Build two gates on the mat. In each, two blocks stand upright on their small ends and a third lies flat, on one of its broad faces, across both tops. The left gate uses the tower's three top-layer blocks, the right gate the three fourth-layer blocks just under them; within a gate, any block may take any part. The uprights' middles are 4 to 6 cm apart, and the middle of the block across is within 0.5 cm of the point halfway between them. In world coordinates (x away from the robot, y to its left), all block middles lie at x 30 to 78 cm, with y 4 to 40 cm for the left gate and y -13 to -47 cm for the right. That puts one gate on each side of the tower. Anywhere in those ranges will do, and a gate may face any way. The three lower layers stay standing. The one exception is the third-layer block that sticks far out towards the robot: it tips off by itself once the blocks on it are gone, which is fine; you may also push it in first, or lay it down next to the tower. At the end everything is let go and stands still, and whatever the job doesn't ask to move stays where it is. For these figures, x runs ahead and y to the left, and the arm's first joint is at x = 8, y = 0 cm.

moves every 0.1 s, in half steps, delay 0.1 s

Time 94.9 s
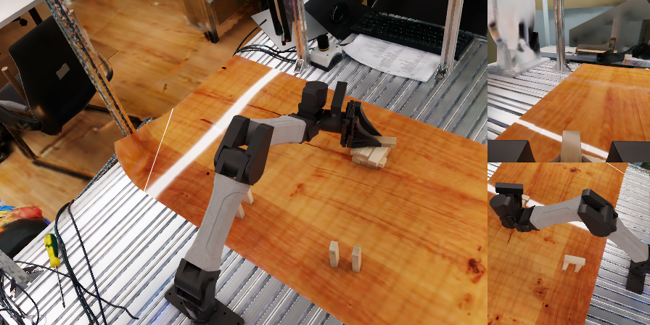C548 R544742459594512469469498405022

R500494500500500500492
R500496500500500500494
R500496500500500500494
R500488500500500500504
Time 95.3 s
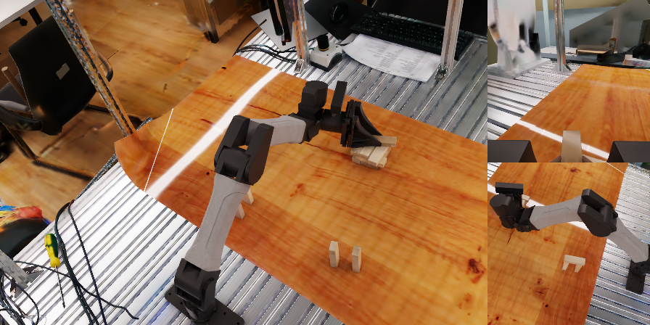C548 R544741459594511469469498405021

R500480500
R496458499
R493436497
R485420482500498500500
R476410466
R465426441500496500500
R458454426498494502500
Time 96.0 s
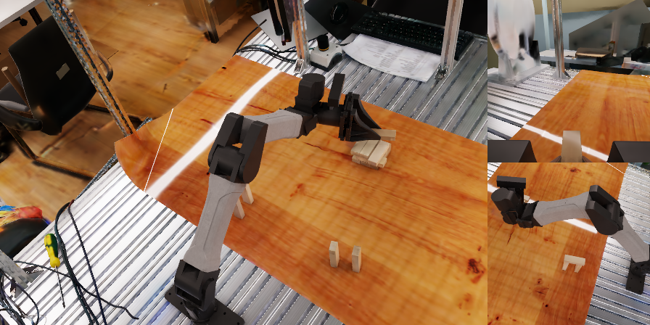C548 R542731457594511469469500405021

R464486433496494503500
R470500432499494504500
R473500428
R471494416
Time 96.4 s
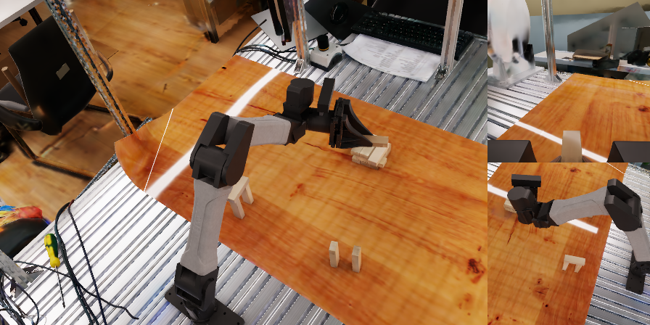C548 R535728446595512470470497405021

R482486442
R482482444506496497500
R477486441504496497500
R465494419
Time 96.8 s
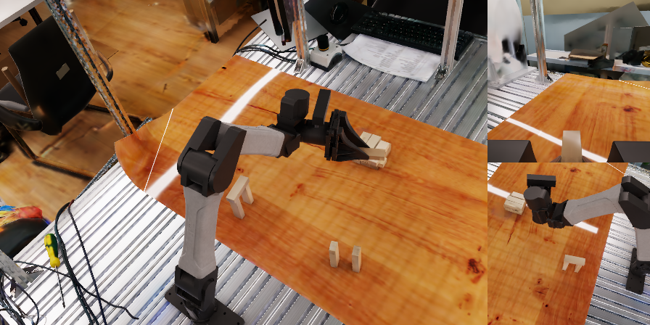C548 R531726435595512470470498405021

R479494439
R479492441
R477492437
R465498419
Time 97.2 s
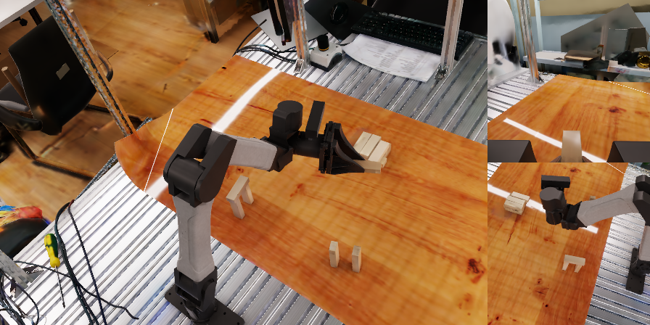C548 R527724425595511470470498405021

R477498439
R480496443502498502500
R475500437
R463506419498500502500
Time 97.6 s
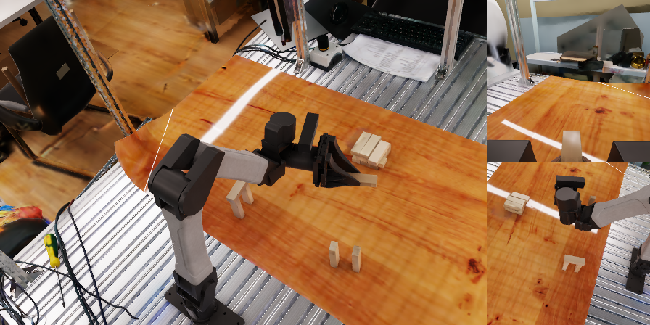C548 R523722414595511470469499405021

R473508438
R475508441
R472512436500500502500
R463516415
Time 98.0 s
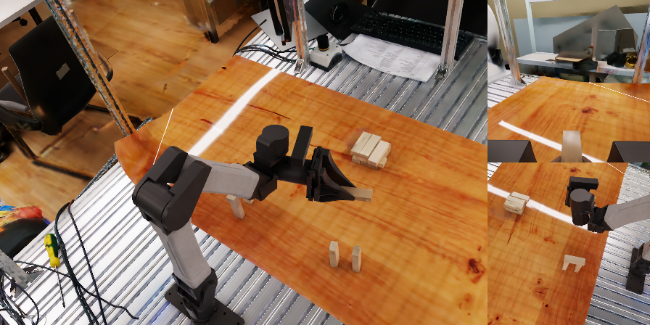C548 R518722404594511468468499405021

R475512437
R476514443498500502500
R477520449498500502500
R471528440
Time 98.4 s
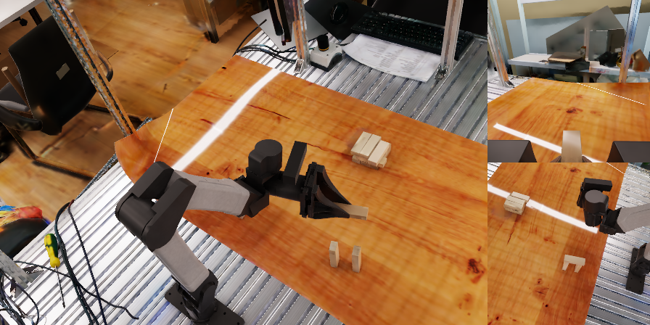C548 R514721393593511465465500406021

R475522452
R481520463499500504500
R485520470
R485526470
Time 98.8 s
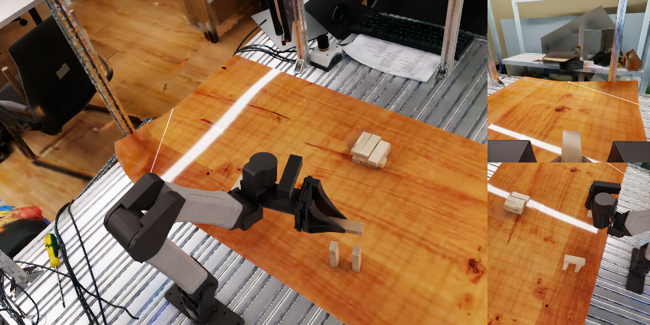C548 R511722386592510463463500407021

R483530473
R486526480
R490526488
R492528489
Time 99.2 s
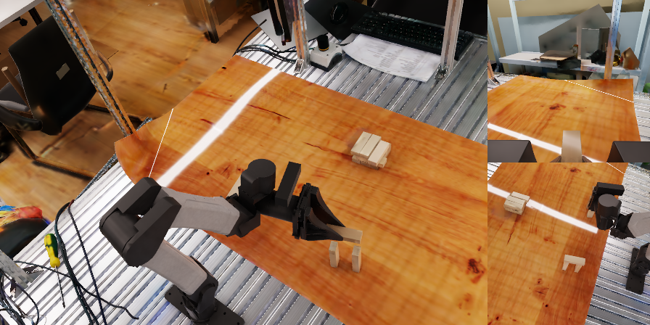C548 R509724383592511463463499407021

R492530489
R492534489
R493536493
R495534495497498507500
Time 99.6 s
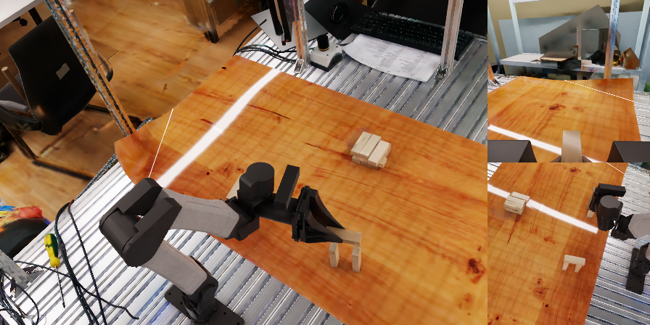C548 R509725382592510463463501407021

R495534495495498507500
R493532493495498507500
R493532493495498507500
R493532493495498509500
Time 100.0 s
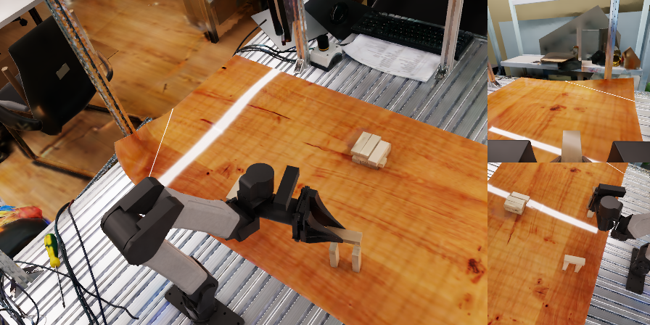C548 R509725382592509463463502407021

R493534493494498509500
R493530493495498509500
R495522495497498507500
R498508498
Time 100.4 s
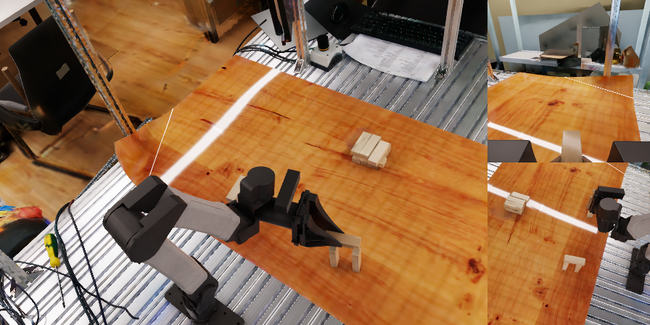C548 R508728381592511463463499407021

hold
hold
hold
hold
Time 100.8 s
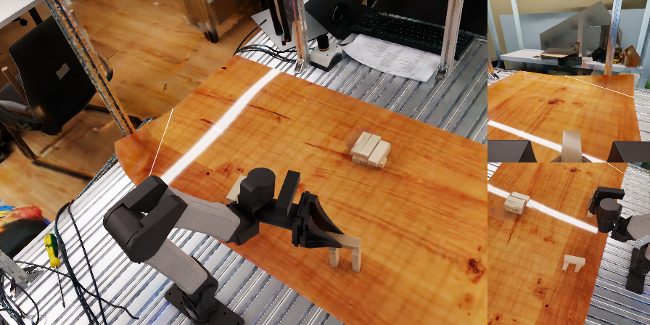C548 R508729381593512464464499407021

R502508502
R505512503
R507516503
R509514505501500496500
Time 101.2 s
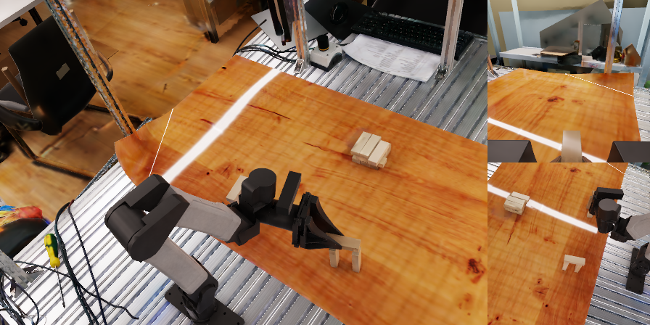C548 R508730381592513464464496407021

R509506506505500493500
R507502507505498491500
R507498505505500491500
R507494505505500493500
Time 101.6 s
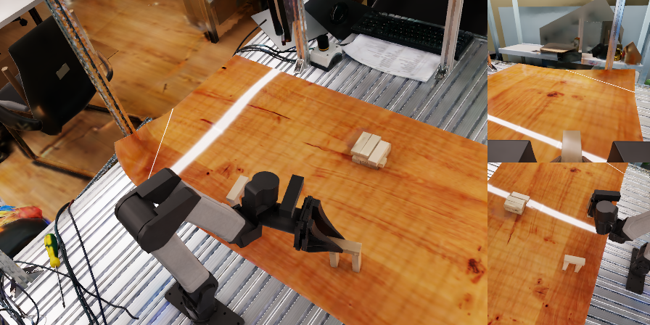C548 R509734381592514464464496407021

R505490503505500493500
R504490501503500495500
R504490501
R505490503503500495500
R505490503
R503490504
R503492504
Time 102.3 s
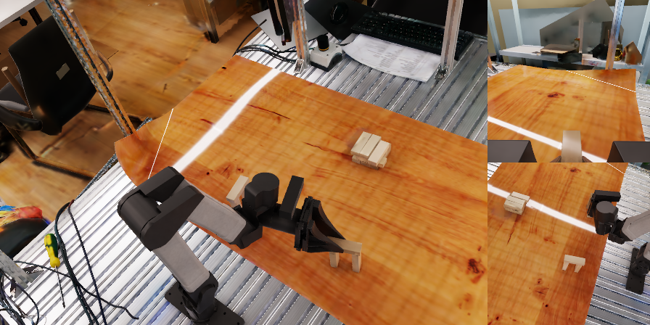C548 R509734381592513464464497407021

R502494502
R502494502
hold
hold
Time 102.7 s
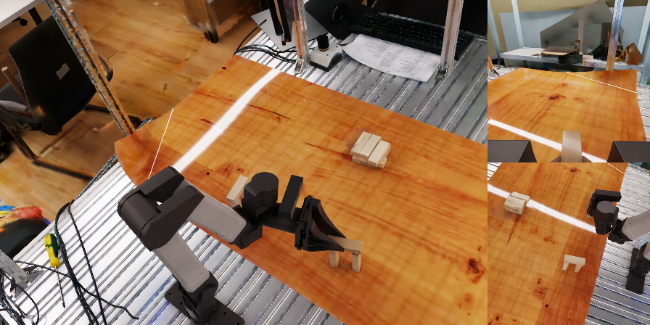C548 R509733382593512464464499407021

hold
R500498500500500498522
R500500500500500500522
R500500500498500500515
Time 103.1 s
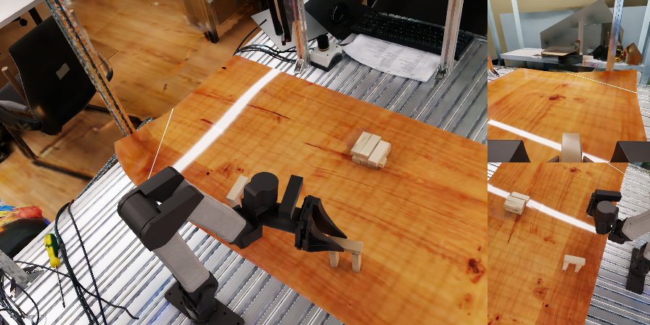C548 R510733382593512464464499407036

hold
hold
hold
hold
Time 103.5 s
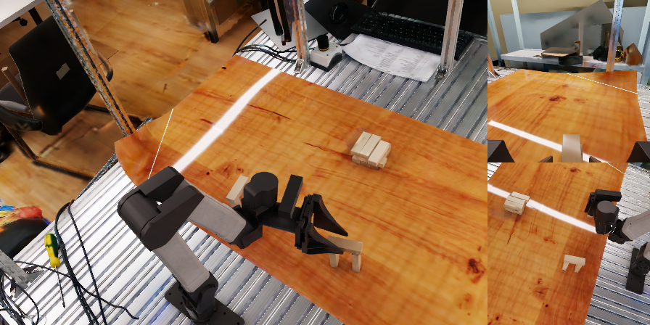C548 R510733382593512464464499407042

R500494500
R500484500
R498458500
R498434502500498500500
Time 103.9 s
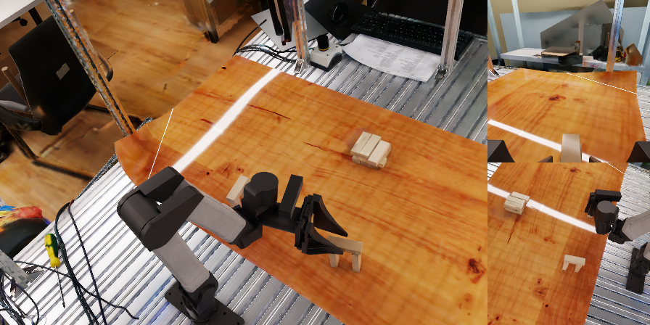C548 R509733382593512464464498407042

R495412507502494498500
R492410512500490500500
R480426512497488505500
R472440513493488507500
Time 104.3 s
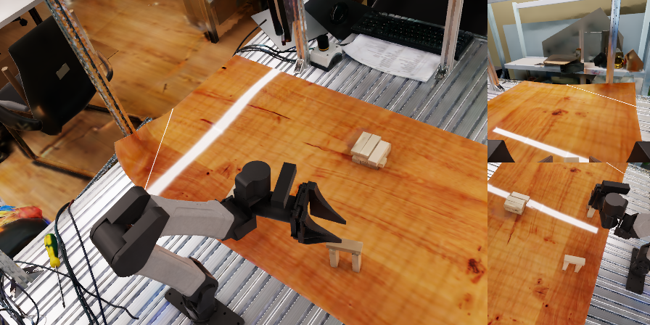C548 R509719381593509466465504406042

R472460515494488509500
R478472514492490510500
R487484506493494507500
R493490505495496505500
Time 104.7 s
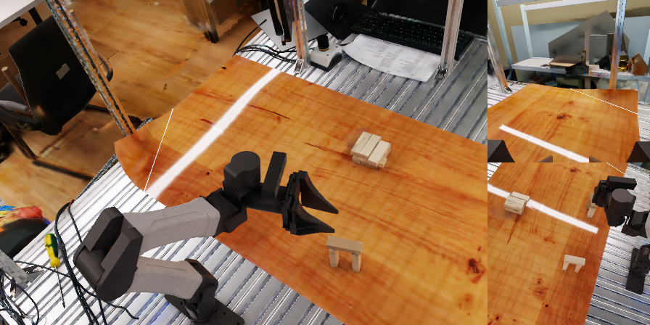C548 R505712383595510470470501405042

R495490505
R497488507
R497486509
R497484509
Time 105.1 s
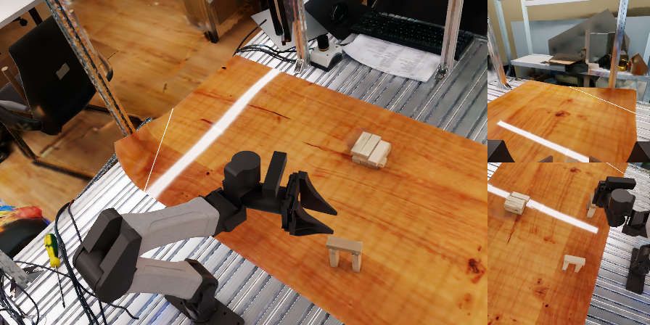C548 R505713383595511470470499405042

R497484507
R499486504
R500494502
hold
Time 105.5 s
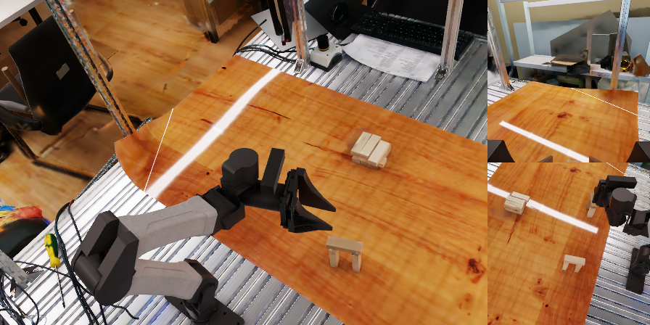C548 R505711384595510471471500404042

hold
hold
hold
hold
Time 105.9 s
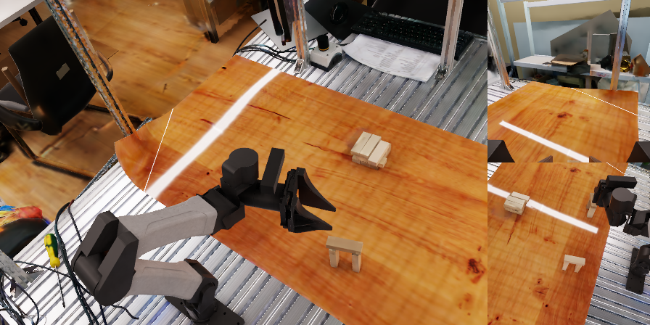C548 R505711384595510471471500404042

hold
hold
hold
hold
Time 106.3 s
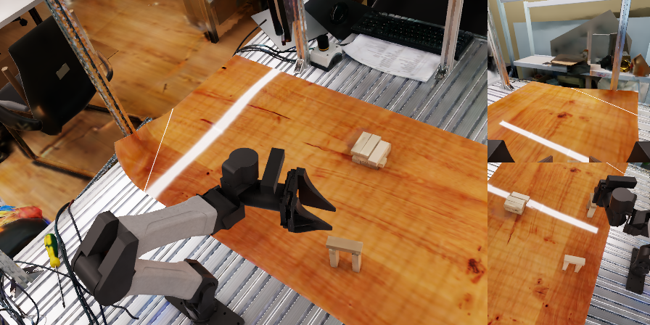C548 R505711384595510471471500404042

hold
hold
hold
hold
